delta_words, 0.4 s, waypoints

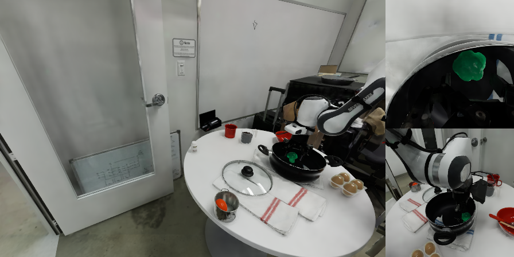R 568 533 703, 0 100 0, 84 0 -54, 67. Camera 582, 0 45 89, 100 -1 0

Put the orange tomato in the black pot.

R left 8 up 62 near 6 cw 1 close 1
